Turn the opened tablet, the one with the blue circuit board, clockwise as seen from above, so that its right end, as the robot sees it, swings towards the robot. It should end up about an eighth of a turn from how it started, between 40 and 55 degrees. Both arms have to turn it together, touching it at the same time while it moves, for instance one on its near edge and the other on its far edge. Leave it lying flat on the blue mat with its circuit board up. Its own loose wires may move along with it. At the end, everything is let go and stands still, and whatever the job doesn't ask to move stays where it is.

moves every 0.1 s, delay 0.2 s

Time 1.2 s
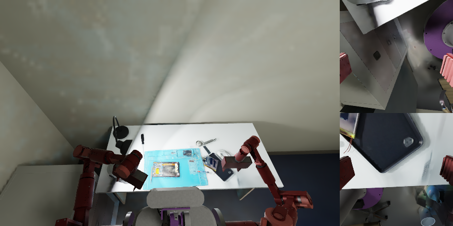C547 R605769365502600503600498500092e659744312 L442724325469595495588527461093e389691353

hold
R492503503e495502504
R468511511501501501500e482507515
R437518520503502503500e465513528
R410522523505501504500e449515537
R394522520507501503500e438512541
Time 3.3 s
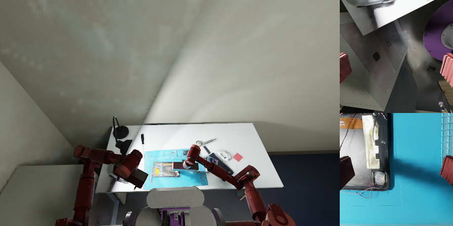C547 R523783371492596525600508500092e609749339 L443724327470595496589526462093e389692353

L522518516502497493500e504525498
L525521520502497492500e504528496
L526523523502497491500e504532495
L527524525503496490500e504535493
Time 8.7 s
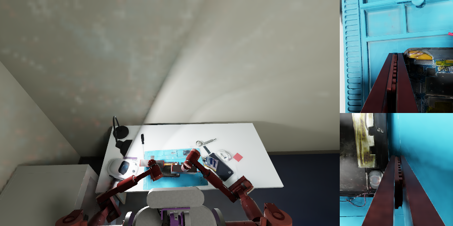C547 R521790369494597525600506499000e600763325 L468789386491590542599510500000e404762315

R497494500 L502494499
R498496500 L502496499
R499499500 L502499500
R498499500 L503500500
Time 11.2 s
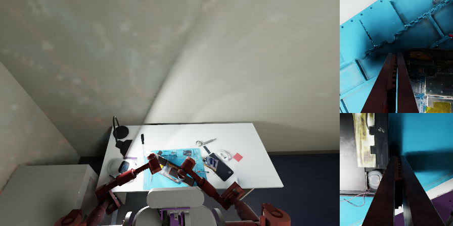C547 R522788355507597524588506453000e587767316 L482786395511590542588510455000e401756323

R493499492501511501500 L515500503499512499500
R492499493501512501500 L515500503499512499500
R492500493500511500500 L514500503500511499500
R492501495500510500500 L513501502500510499500
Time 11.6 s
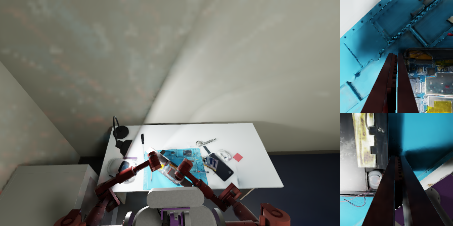C547 R520788351511597523579506439000e582768314 L488786397519590539579510439000e401754325

R492501496500510500500 L513502501499510500500
R495503497501506501500 L508504501499506500500
R498505499 L503506500
R502504497e507501502 L498505502
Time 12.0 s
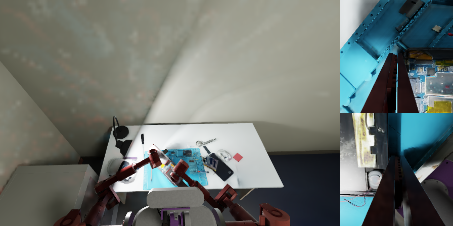C547 R517788348514597521569506428000e577768312 L492786399524590536569510429000e401752327

R505501495e508500503 L495502505
R504500497 L496500504
R503494497502500501500 L497494503
R503488497504500503500 L497488503
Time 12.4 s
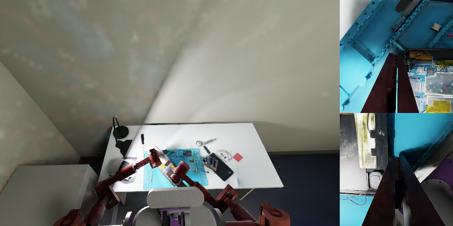C547 R518789348513597523568508427000e579769312 L493788398526590535568508427000e401752327

R503481497506500506500 L497481498
R503476497506500506500 L497476492
R502485498504500503500 L498485494
R500497499 L500496499
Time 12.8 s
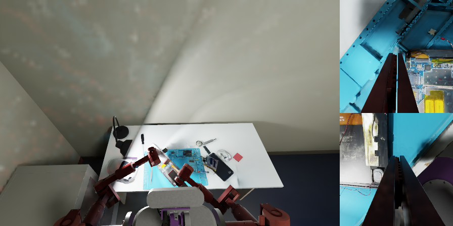C547 R519783347507595529568517428000e581769311 L492782398526590535568508427000e400750329

hold
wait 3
R505489504501495502540 L498490494503495500540
R510479508503490503540 L496479488505490499540
R511476509505489503540 L496476487506489499540
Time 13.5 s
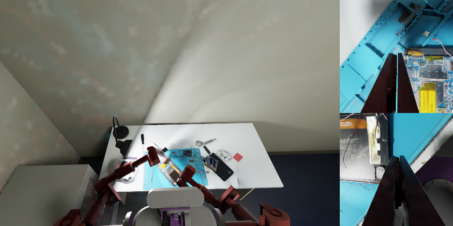C547 R519780346504595531568520430009e582769312 L491778397526590536569509429009e400749329

R510476508504489503540 L497475488506489500540
R509476507504490502539 L498476490505490500539
R508478506504491502518 L498478492505491499519
R504488504502495501500 L499488495503495499500
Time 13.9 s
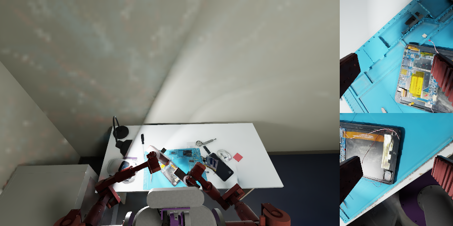C547 R523770350495593537577527443081e587767317 L489769392519586547581514442081e402751328

R501497502e505497506 L500498499
Re504498504
hold
hold
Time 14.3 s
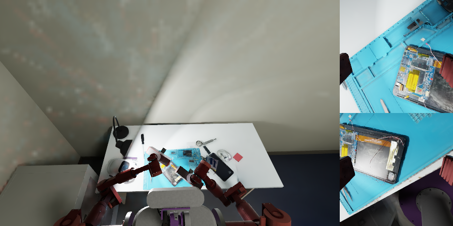C547 R525765351491592539580530448092e589765320 L489764390517584551584515448091e404751329

hold
hold
hold
hold
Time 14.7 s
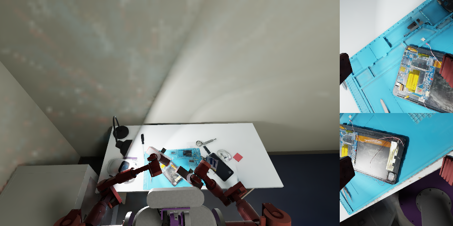C547 R525765352491592539580530448092e589765320 L489764390517584551584515448091e404751329

hold
hold
hold
hold
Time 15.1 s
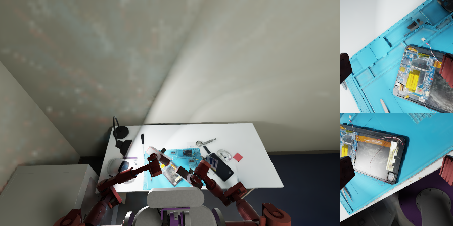C547 R525765352491592539580530448092e589765320 L489764390517584551584515448091e404751329

hold
hold
hold
hold
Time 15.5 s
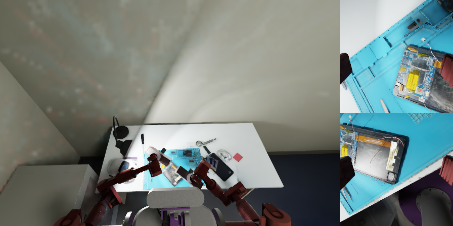C547 R525765352491592539580530448092e589765320 L489764390517584551584515448091e404751329

done
